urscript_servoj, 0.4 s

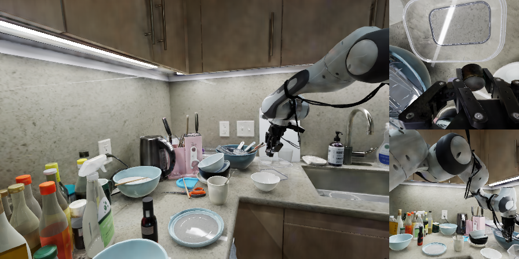R joints -30 42 -1 -78 11 138 -95, 703 -396 301, 30 -5 -95, -81 51 -28, 36. Camera 172 470 585, 79 -59 -16, -60 -80 -4
servoj([-0.5238, 0.7378, -0.0164, -1.3699, 0.1971, 2.4001, -1.6585])
rq_move(152)

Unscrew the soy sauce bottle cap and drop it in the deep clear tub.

servoj([-0.6118, 0.9512, 0.0085, -1.0765, 0.2158, 2.3643, -1.7361])
rq_move(255)
